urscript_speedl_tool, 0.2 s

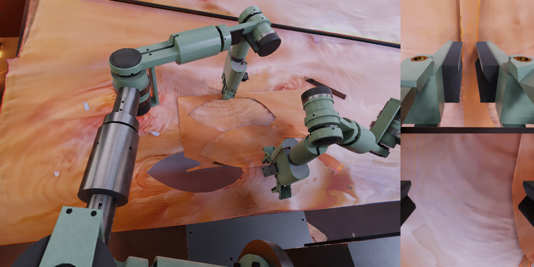R 263 743 228, 0 100 7, -23 -7 97, 75. L 138 736 524, -2 100 6, 10 6 -99, 11. Camera 755, 6 89 44, 100 -6 0

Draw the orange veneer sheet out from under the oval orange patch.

speedl(in_tool([0.015, -0.011, 0.089, 0.00, 0.01, -0.05]), a=5) # right
rq_move(0) # right
speedl(in_tool([-0.001, 0.000, 0.002, 0.00, 0.00, 0.00]), a=5) # left
rq_move(228) # left
